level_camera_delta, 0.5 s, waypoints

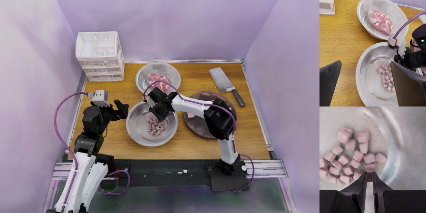R 1 922 447, -33 93 18, 60 5 80, 9. L -195 717 417, 24 25 94, 94 -30 -16, 86. Camera 965, 0 87 50, 100 0 0

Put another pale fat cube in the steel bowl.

R485489517510503505491 L500500500500500500500
